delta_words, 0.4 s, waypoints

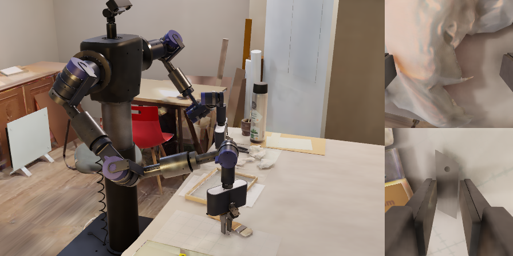R 120 854 1295, 0 100 -1, -82 0 -57, 17. L 143 844 1936, 3 99 15, -19 15 -97, 80. Camera 876, 0 34 94, 100 0 0

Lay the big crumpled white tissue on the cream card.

R open 11 L right 1 tipaway 0 close 80
